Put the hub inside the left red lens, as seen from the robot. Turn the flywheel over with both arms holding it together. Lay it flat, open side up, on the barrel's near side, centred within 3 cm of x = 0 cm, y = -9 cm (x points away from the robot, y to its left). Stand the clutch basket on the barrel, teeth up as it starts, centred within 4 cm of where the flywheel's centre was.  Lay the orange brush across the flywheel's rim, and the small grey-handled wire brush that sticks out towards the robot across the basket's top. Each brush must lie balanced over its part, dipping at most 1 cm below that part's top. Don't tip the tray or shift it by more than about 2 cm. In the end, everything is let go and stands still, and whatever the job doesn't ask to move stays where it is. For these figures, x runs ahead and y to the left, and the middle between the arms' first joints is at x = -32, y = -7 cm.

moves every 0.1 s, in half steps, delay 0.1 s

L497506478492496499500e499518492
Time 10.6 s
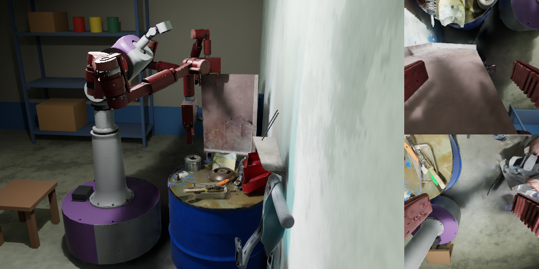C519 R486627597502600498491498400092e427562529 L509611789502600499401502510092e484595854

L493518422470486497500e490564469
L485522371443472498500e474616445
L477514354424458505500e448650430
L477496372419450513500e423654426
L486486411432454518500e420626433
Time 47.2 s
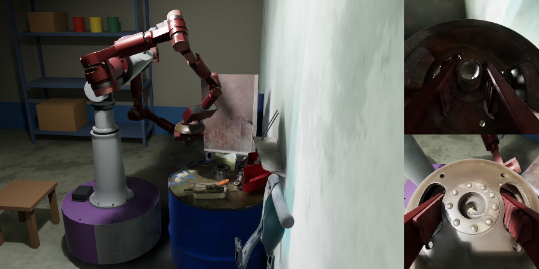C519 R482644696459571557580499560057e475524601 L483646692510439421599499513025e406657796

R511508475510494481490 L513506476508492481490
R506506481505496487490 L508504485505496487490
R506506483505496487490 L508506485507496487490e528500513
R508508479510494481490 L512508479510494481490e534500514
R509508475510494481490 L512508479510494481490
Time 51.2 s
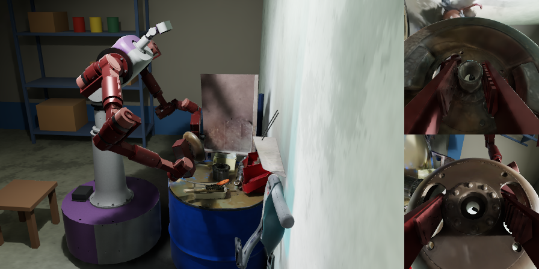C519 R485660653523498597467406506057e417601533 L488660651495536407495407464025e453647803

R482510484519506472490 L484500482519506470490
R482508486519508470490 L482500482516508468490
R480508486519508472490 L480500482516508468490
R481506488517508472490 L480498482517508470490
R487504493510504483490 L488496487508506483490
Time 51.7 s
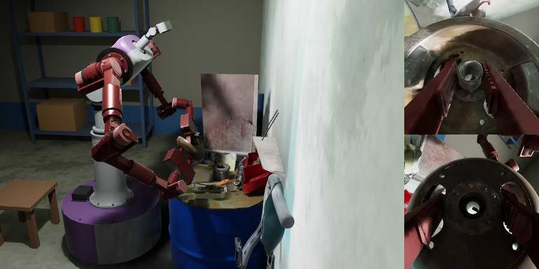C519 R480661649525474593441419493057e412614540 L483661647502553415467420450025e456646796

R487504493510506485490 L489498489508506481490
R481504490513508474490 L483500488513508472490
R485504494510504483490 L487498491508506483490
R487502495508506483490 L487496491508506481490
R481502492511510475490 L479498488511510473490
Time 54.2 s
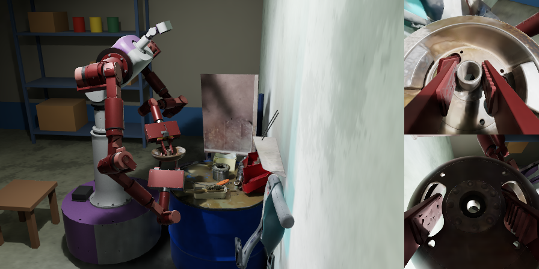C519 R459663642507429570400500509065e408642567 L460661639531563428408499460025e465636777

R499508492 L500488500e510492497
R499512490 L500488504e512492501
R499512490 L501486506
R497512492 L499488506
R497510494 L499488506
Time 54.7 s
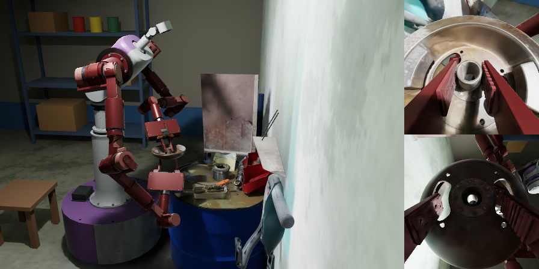C519 R458665639506429570400499508066e409642568 L460659640530563429408500461025e467635777

R499506494 L501488506
R500506496 L501488506
R500506496 L500488504
R498506498 L500490504
R498506498 L500492502
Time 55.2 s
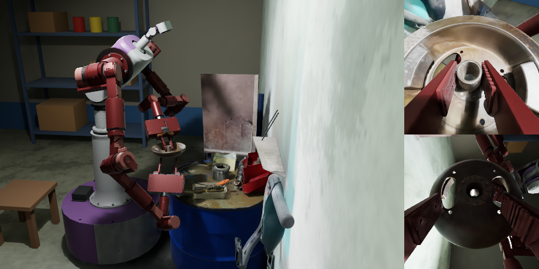C519 R459666637507429570400500509066e409643569 L460657642530563429408499460025e468635778

L500492502
R498502500 L500490502
R498504500 L500490502
R498504500 L500492502
L500492502
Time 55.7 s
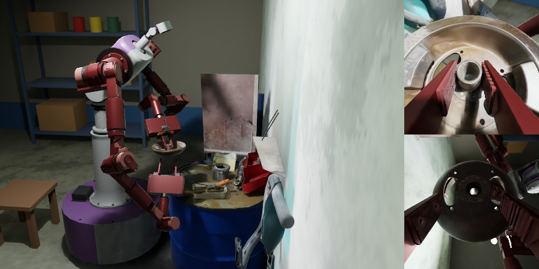C519 R459667637507429570400500509066e410643569 L460656643530563429408499460025e468634779

R500502498 L500492502
L500492502
R500502498 L500492502
L500492500
R500502498 L500492500
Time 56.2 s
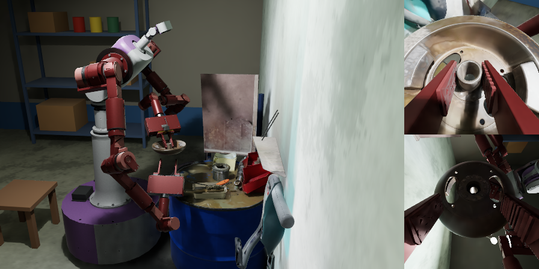C519 R458667636507429570400500509066e410643570 L460655644530563429408500460025e469634779

L500494502
R500502498 L500494502
R500502498 L500492500
R500502498 L500492500
L500494500
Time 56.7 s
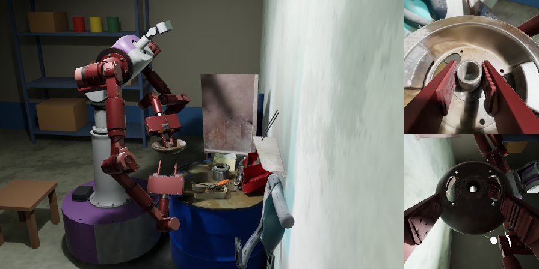C519 R458668636507429570400500509066e410643570 L460654645530563429408500460025e469634780

L500494498
L500496498
L500496498
L500496498
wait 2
L504498500498498500490e494504503
L516494498494492503490e479518508
L534494498489484505490e455536515
L549500506485476508490e432552524
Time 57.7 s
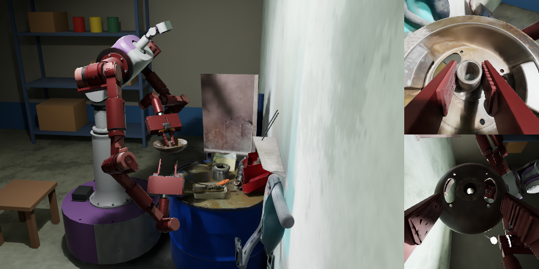C519 R458668636507429570400500509066e410643570 L463653645533561428410497457025e464637781

L563512519483470508490e411560530
L573530536485464506490e391562537
L573552558489462505490e376558538
L565574579495460507490e362550542
L554596599501460506490e354538541
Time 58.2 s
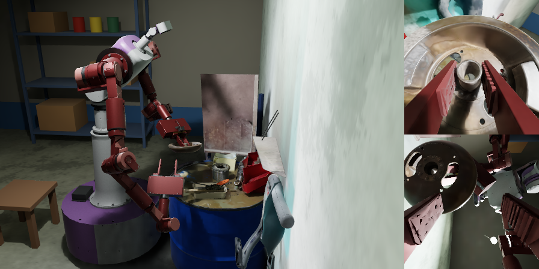C519 R458668636507429570400500509066e410643570 L481660654553553434428486432025e438651790

L533608613506464503490e352524543
L510616620514468502490e356510541
L491614618516472502490e367498535
L474602608516478502490e381490532
L468584592516486502490e402484525
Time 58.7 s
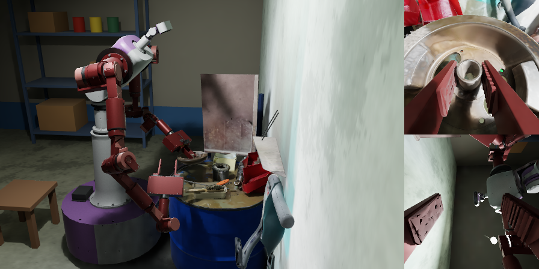C519 R458668636507429570400500509066e410643570 L487688685569559458453493412025e402656800

L470562568514492502490e430486520
L476538539508494501490e459490511
L489514513e484496504
hold
hold
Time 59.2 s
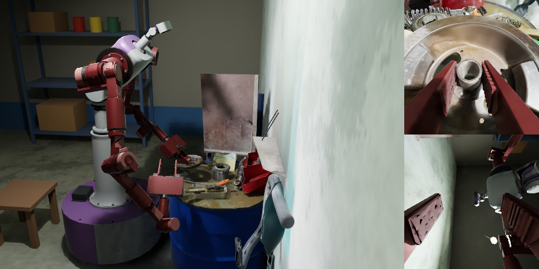C519 R458668636507429570400500509066e410643570 L482699698571562468459500409025e387653804

hold
hold
R500502500490498497460 L500508500
R500502500481494494460 L500520500
R498502498475488491480 L500524500
R498502500471486489493 L500522500
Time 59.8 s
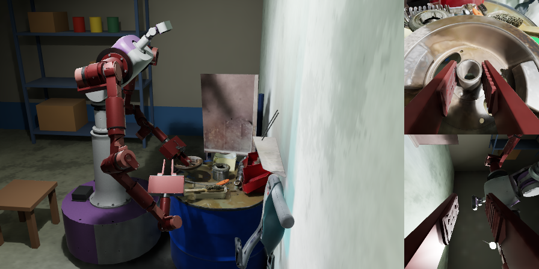C519 R458668636502436577400503506028e411640565 L482702698571562468459500409025e388653804

R500500500469486490500 L500522500
R498502498469484490500 L500524500500502502490
R498502498470484487500 L500524500
R500502500470484487500 L500522502
R500502498470484487500 L498522502
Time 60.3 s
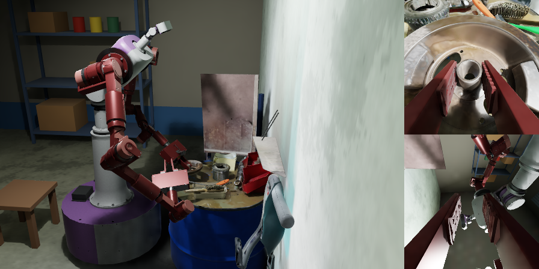C519 R458669637484461591402513489024e415628552 L482708698570563467458499409025e389654805

R500500498472482485500 L500524500
R498502498472482485500 L500524500
R498502498472482485500 L500522500
R500500498472482485500 L500524500
R500500498474482483500 L500528500
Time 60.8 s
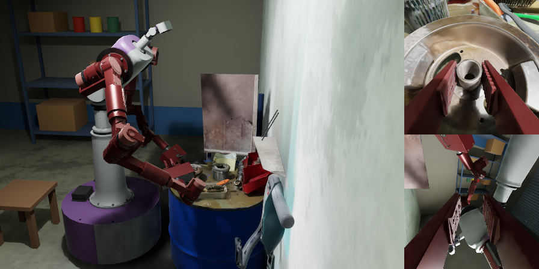C519 R457669637465490593408520468024e420617544 L482714698571563467458499409025e390654805

R500500498487490489500 L500516500
R502500500485490490500 L500510500
R500504500476484485500 L500514500
R500500498476482483500 L500514500
R500502498476482483500 L500512500
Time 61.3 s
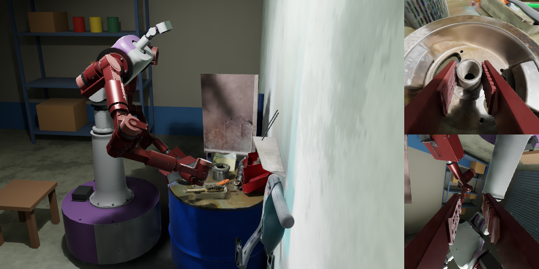C519 R457670636453513587416523451024e425608540 L482719698571563467458500409025e391654805

R502502498476482481500 L500506500500500500514
R500500498475482479500 L500500500500500500514
R504494504477482478500 L492492503500500500506
R511490509478482480500 L483492510
R518482518477482478500 L472482515
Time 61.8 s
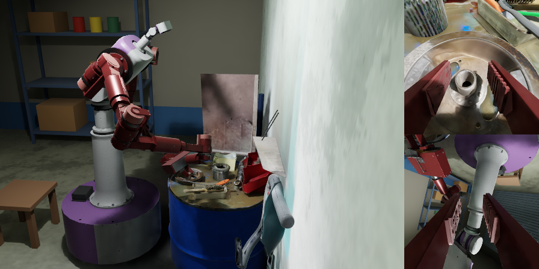C519 R457670636444542572430523432024e430600539 L482716697572561466458499409039e391654805

R525472525477482476500 L460474521
R527470525477482476500 L463470526
R527472525477482476500 L469468530
R536458536477482476500 L467454550502498502500
R548444549479484476500 L466438568502496504500
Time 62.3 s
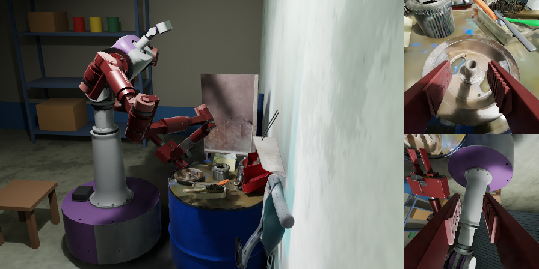C519 R464663643446567550447519417024e442593543 L474706703572561466458499409038e383651812

R553442554479484474500 L465436577501494506500
R552442552479482474500 L467438578501492506500
R539452544483486478500 L473454563502494504500
R528466531486490482500 L479468545
R514484515493494491500 L489486523
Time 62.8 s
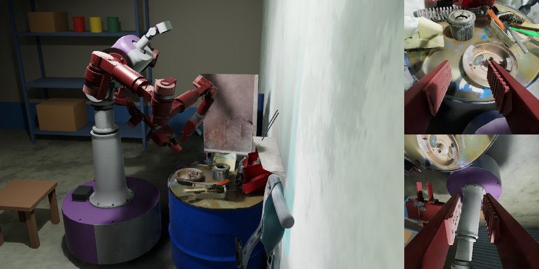C519 R476650655457586529462512408024e460584556 L467689721572563470462499408038e372645824

R503496506 L495502507
L498506502
L498504502
L496504502
L496504502
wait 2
R502508500498500498500e502504504
R504534502493500495500e505514511
R506564503487498491500e509528523
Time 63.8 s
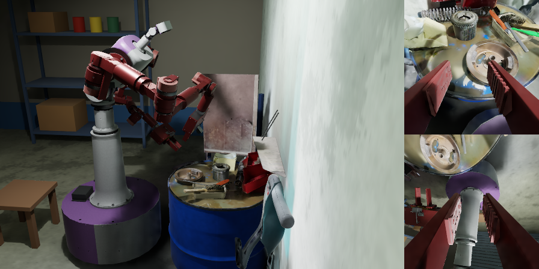C519 R478650656460588525464510407024e463584559 L466688723572563470462499407038e371643826

R507590505482498486500e510542533
R505604511482496482500e508552537
R504610518482494480500e507558545
R505608524483492476500e503562548
R501598530487490473500e500562548
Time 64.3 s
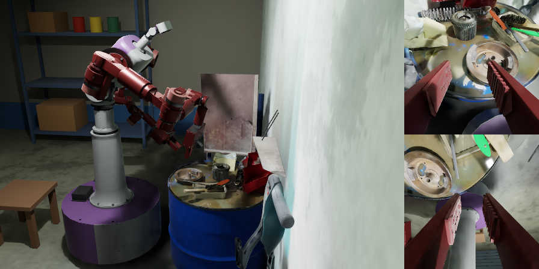C519 R480676659475596508468500405024e465596569 L466688723572563470462499407038e371643826

R498584536489490473500e495558547
R497568541493490475500e493554545
R496552539497492478500e492544537
R496536533498494484500e493532529
R496518521499494492500e496520521
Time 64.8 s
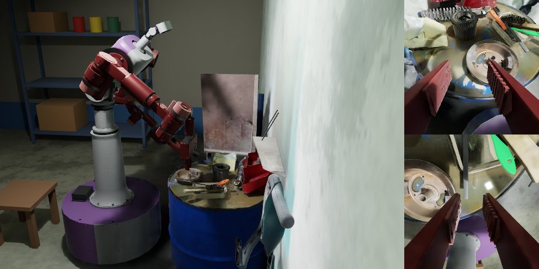C519 R480695668497600500475499403024e464609580 L466688723572563470462499407038e371643826

R499506508e499508508
hold
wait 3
R498512502500502500500
R496524504500504500500
R492528503500504500500
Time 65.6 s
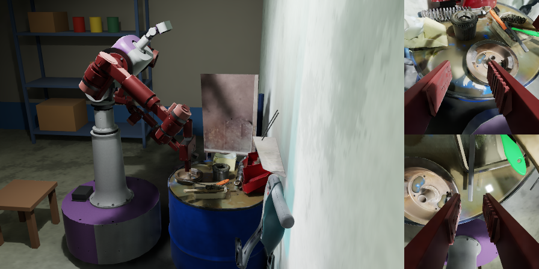C519 R480698670500600500476500403024e463612582 L466688723572563470462499407038e371643826

R492526503500504500500
R494526503500504500500
R494526503500504500500
R496522502
R498522502
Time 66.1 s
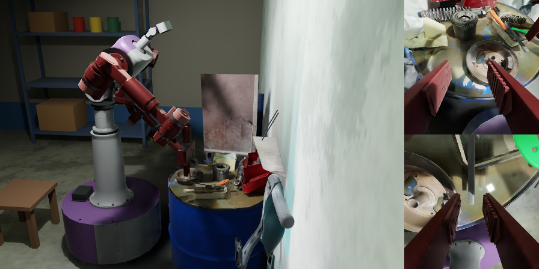C519 R478705671500600500473500404024e461616583 L466688723572563470462499407038e371643826

R498526500
R500528500
R500528500
R498528500
R498518500
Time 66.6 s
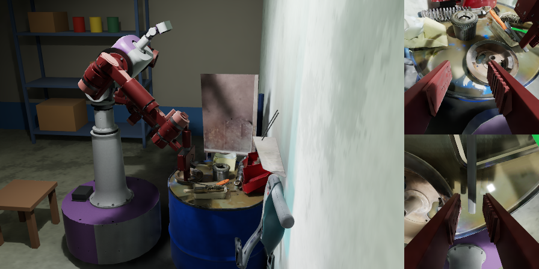C519 R478712671500600500472500404024e460619585 L466688723572563470462499407038e371643826

R500512500
R500516500
R500514500
R500508502
R500504502500502500477
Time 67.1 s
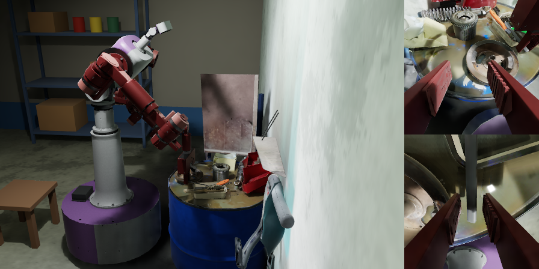C519 R478716671500600500472500404024e459620585 L466688723572563470462499407038e371643826

R498500500500502500477
R500500500500500500492
R500500500500500500492
R500500500500500500492
hold
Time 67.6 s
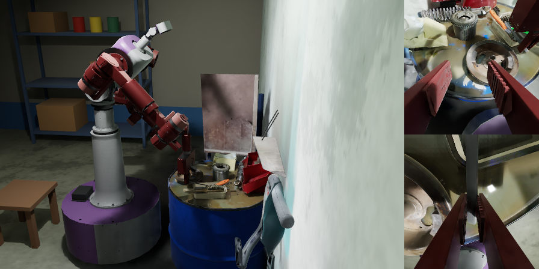C519 R478717671500600500472500404009e459620586 L466688723572563470462499407038e371643826

hold
R496492500
R494486501
R493478505500494500492
R495472509500488498492
R517460526500484496492
R535450540499480494492
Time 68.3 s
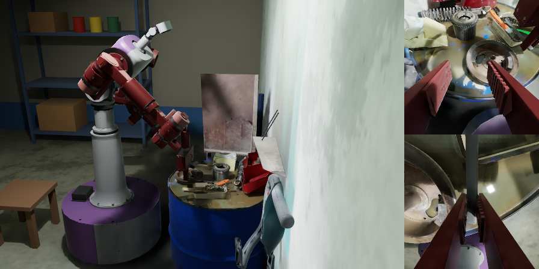C519 R477711673501600499478500403009e460618587 L466688723572563470462499407038e371643826

R550446553501480490492
R559448558499482488492
R561450559499482490492
R559450560501482490492
R545462543499488492492
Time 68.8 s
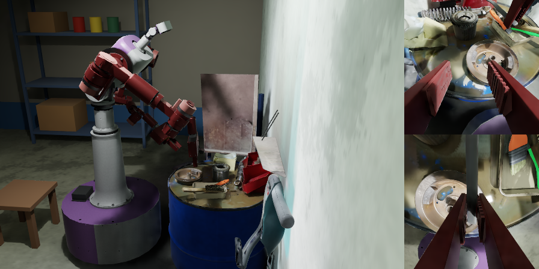C519 R490699686509600500495500400009e468612598 L466688723572563470462499407038e371643826

R530474531500492496492
R514486515
R502496504
hold
hold
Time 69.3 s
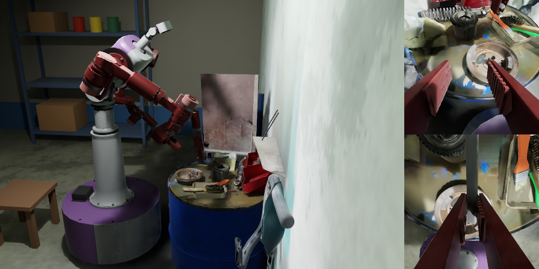C519 R497693693512599501501501400009e472608604 L466688723572563470462499407038e371643826

R507508507500498498492
R512516515
R512518517500498500492
R512518517
R512516517500496498492
R510514515
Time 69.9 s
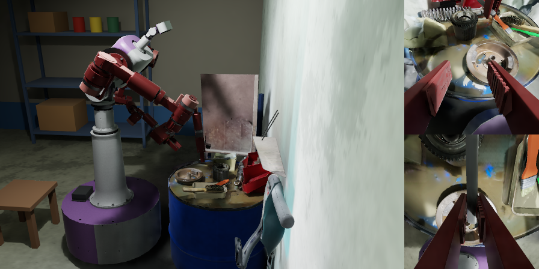C519 R500697696513599501503500400009e472609608 L466688723572563470462499407038e371643826

R510514515
R514516517
R514518517
R512516517500498500492
R512516517
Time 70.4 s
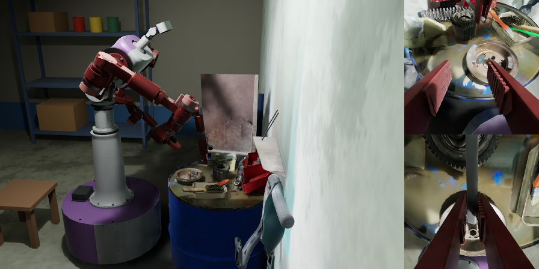C519 R503701700514599501505500400009e471611613 L466688723572563470462499407038e371643826

R514516518
R507522511
R500526502
R500518500
R500512500
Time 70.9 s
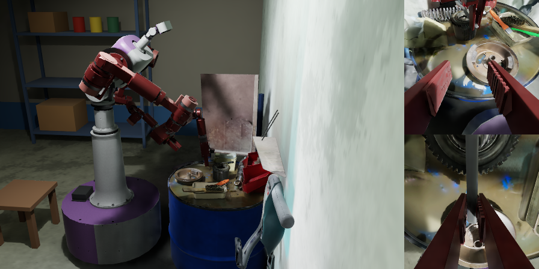C519 R506706703514599501505500400009e470612617 L466688723572563470462499407038e371643826

R500514500
R500512500
R500506500
R500502500500498500517
R500502500500498500517e494508501
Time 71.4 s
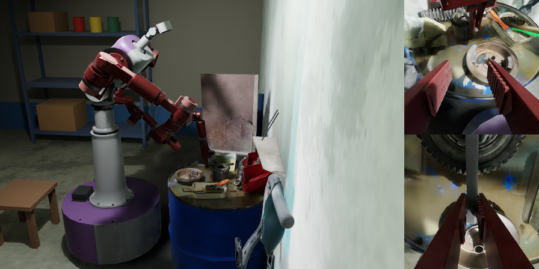C519 R506709703514599501505500400014e469613618 L466688723572563470462499407038e371643826

R498502500500500500506e494510503
R498500502
hold
hold
R498490500
R498480500
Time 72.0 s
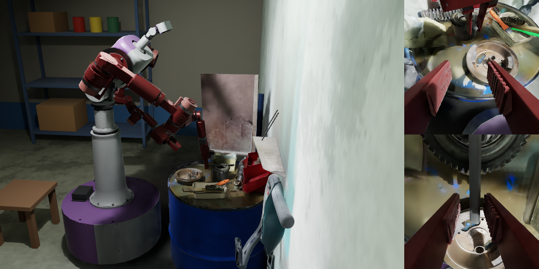C519 R505709703514599501506500400026e469614618 L466688723572563470462499407038e371643826

R496462498
R492448499
R492434501
R490424499
R496454498
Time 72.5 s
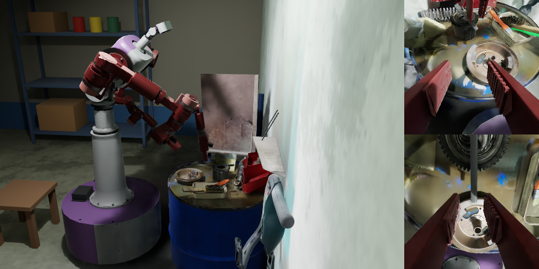C519 R503696703514599501506500400026e471610616 L466688723572563470462499407038e371643826

R502490500
hold
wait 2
R507502495500498498500e498502496
R530510478502494498500e496508478
R557518455504488498500e489516457
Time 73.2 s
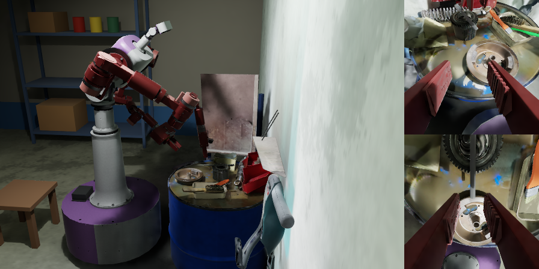C519 R504692702514599502508500400026e472609613 L466688723572563470462499407038e371643826

R577524433505484493500e483522442
R587528416505482491500e478522432
R588530403501484490500e476520432
R579526400499486490500e477516440
R561520417499488492500e480512450
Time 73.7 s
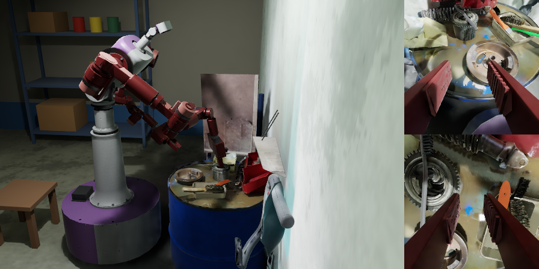C519 R524698685520598507523502403026e468613599 L466688723572563470462499407038e371643826

R538512445497494494500e487508471
R514506478e495504491
hold
hold
hold
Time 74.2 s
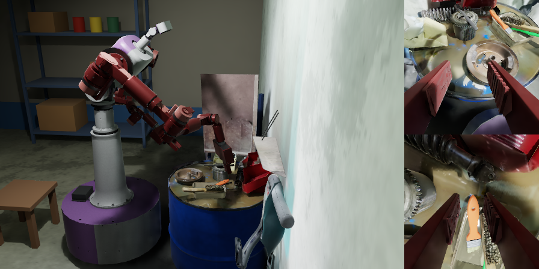C519 R533701671524597507528499404026e465615592 L466688723572563470462499407038e371643827

hold
R502512502500498500500
R502522504
R502526502500498500500
R504528502502496500500
R502520502
R502518502
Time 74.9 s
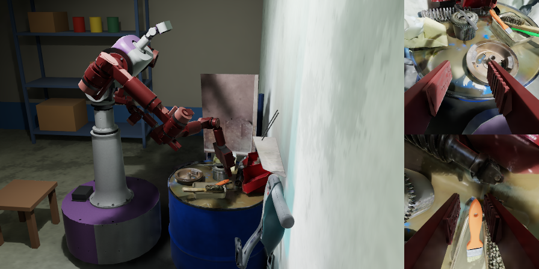C519 R534707673524597508531501405026e464617594 L466688723572563470462499407038e371643827

R506524503
R506526503
R504518502
R502516502
R504518502
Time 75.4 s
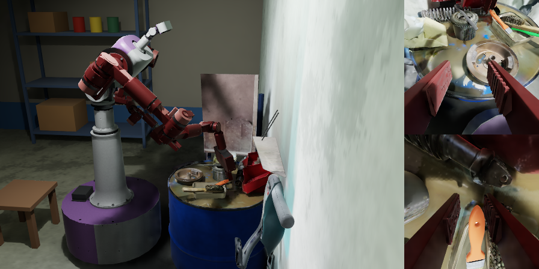C519 R535712673524597509531501405026e464618596 L466688723572563470462499407038e371643827

R504514502
R502508502
R496506498
R489508495
R489508493
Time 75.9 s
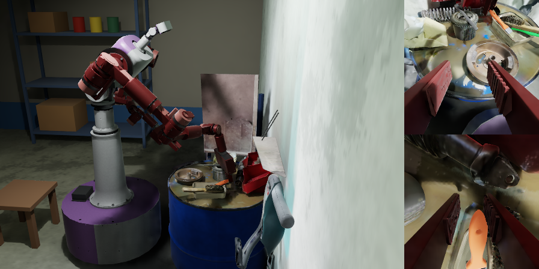C519 R535715673524597509531501405026e463619598 L466688723572563470462499407038e371643827

R491506495
R496502496500500500475
R498500498500500500475
R500500500500500500487
R500500500500500500487
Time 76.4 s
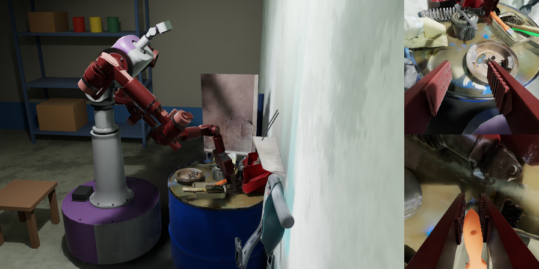C519 R534716673524597509531501405014e462620596 L466688723572563470462499407038e371643827

R500500500500500500487
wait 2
R500492500
R500484502
R500470500
R500458500
R488446503498508504490
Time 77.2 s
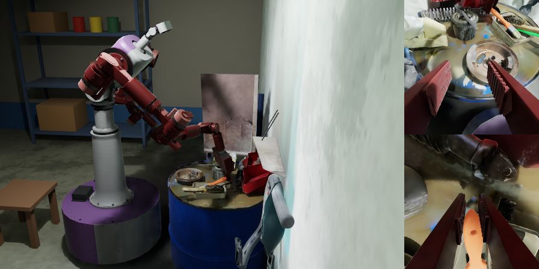C519 R533712673524597509532501405014e463619595 L466688723572563470462499407038e371643827

R477438509499516508490
R467448514499522512490
R460458517500528514490
R456460519500528516490
R456460519498528516490
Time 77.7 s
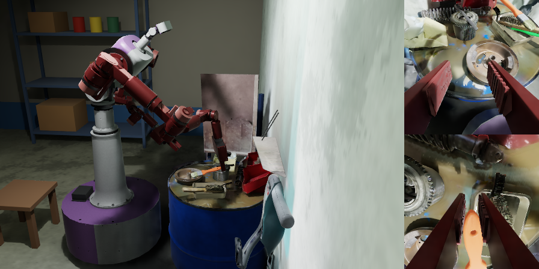C519 R525698675515599503511502401014e466616596 L466688723572563470462499407038e371643827

R456460519498528516490
R456462521500528516490
R468470516499522512490
R477478511501514508490
R489490505500506504490
